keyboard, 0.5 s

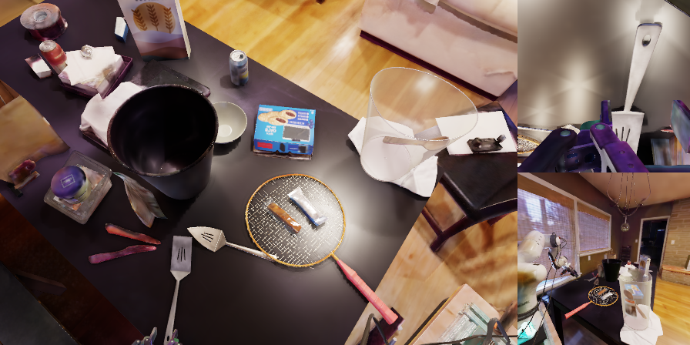R -227 895 17, 6 73 69, -100 2 7, 48. Camera 959, 0 89 46, 100 0 0

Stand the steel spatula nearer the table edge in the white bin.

> a4 f4 s5 i1 x1
